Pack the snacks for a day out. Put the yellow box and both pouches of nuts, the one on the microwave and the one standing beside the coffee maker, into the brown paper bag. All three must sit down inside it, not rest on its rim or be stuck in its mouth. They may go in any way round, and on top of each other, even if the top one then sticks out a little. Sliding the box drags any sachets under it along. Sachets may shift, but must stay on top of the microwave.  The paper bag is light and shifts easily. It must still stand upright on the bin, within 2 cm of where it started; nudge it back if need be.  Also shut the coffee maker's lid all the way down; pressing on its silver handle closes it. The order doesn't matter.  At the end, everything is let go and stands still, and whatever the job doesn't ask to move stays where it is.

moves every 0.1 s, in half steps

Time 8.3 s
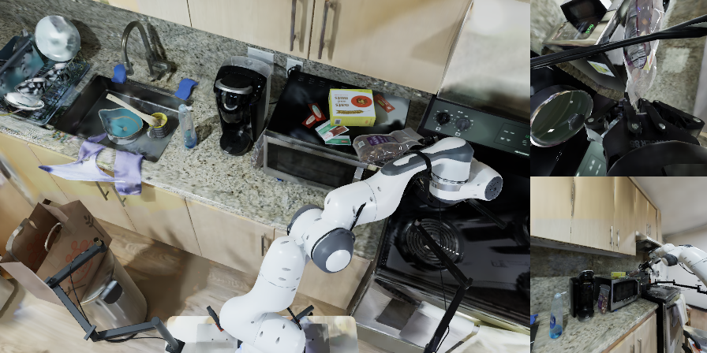C558 R629812481474553581471416546017e536779378

R477434501512500445483
R469428494507500438483
R463426489503502436490
R457430483500502434490
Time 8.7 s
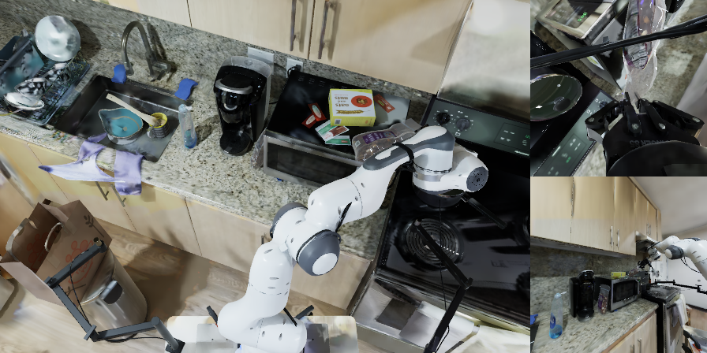C558 R624800482488555583451424543016e525769372

R455436478497504435490
R453440474495506434490
R452444471495506434490
R448446467494506433490
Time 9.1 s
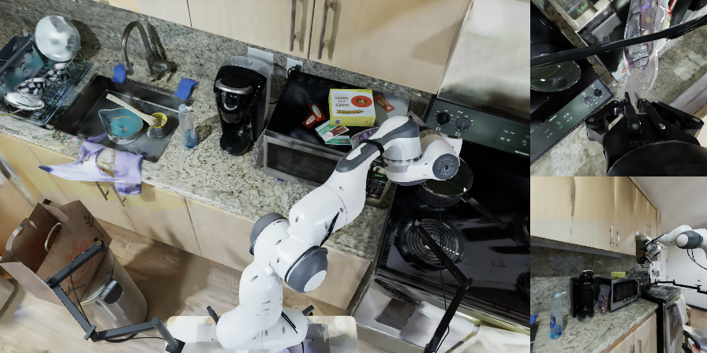C558 R615789480508558581434442548015e515760358

R447448464493506434490
R445448454491506438490
R442448448491508442490
R441448438490510444490
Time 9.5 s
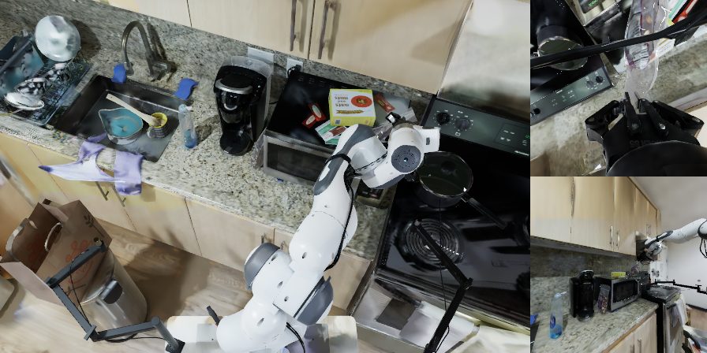C558 R607781477526557578425462553015e514756339

R442448432489514449490
R436448426486512456490
R432448424483510465490
R419460431474502481490
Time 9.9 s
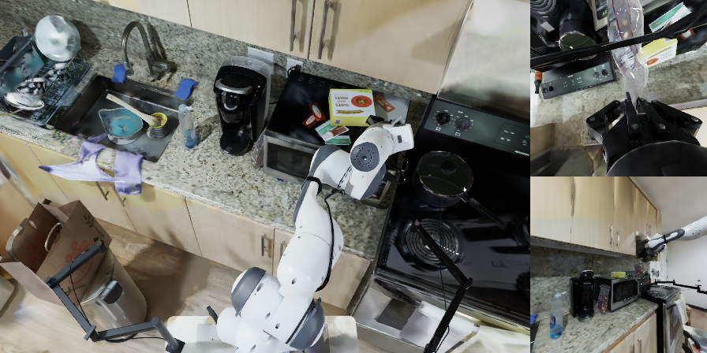C558 R595774469542556572421482559011e508755325

R410468435465496497489
R383474456459488507492
R355480477456484514493
R337490497450478516493
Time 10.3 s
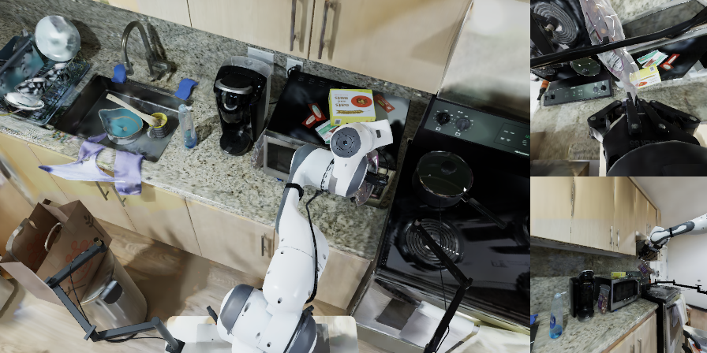C558 R574778459534575557418494556006e503756317

R329500513448476519494
R325508523450474520494
R325512532449474522494
R326516534448474519494
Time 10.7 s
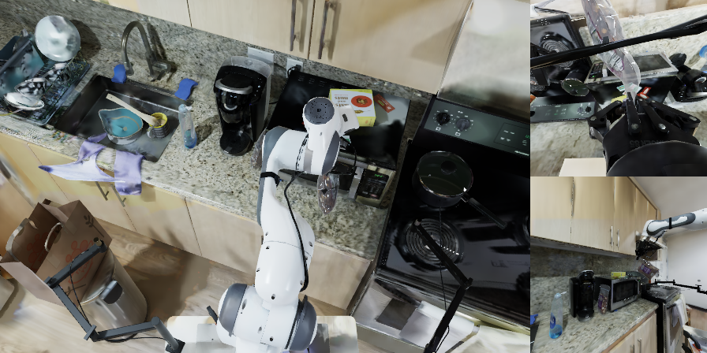C558 R545784457518591536411500546006e503755322

R326518534448472519494
R324520533446472519494
R322520530446472519494
R322520525447472517494
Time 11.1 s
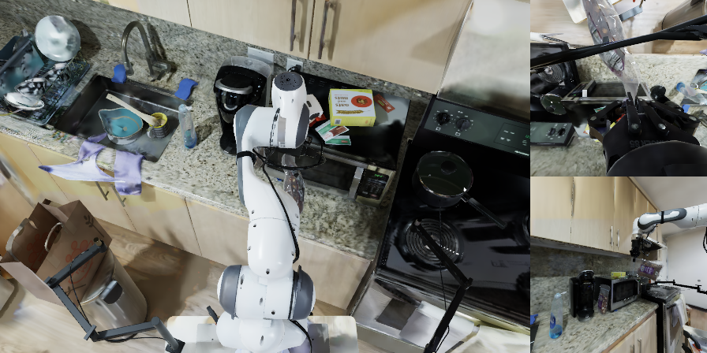C558 R517792457506599509406503533006e502754335

R321522523447474517494
R318524519450474516494
R318526516450476516494
R330524514453478515494
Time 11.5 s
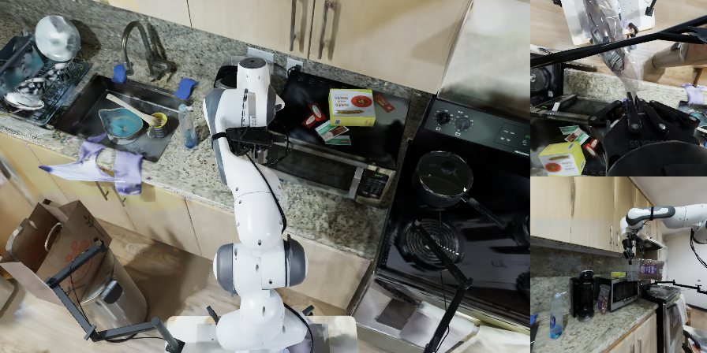C558 R489799454500598482402504517006e498756352

R345522513457480513494
R378512515466486511494
R403506515474490511494
R442494518484496507494
